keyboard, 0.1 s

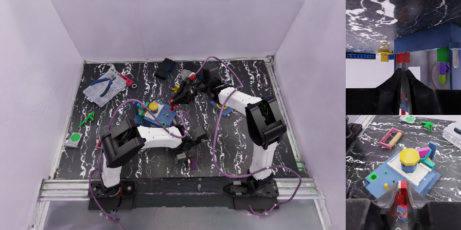R -11 766 515, -97 11 -24, -24 0 97, 11. L 2 897 446, -14 80 58, -97 0 -24, 5. Camera 962, -1 87 50, 100 1 0

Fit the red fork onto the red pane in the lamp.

R> x11 L> x5
